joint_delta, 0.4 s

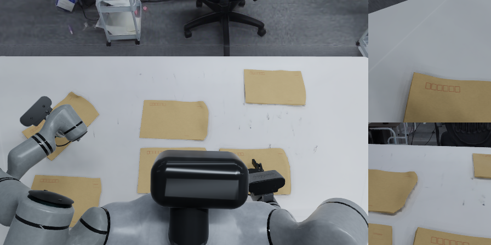R joints -62 116 -125 -118 -136 -18 130, 243 -187 48, 79 15 -59, 18 -98 0, 64. L joints -24 -80 126 94 -21 -84 -105, 361 459 49, 32 52 -80, 85 -53 0, 59. Camera -49 7 944, 45 1 -89, 1 -100 0

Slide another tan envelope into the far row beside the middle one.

R667554655523485351561500 L576599478546409631619487
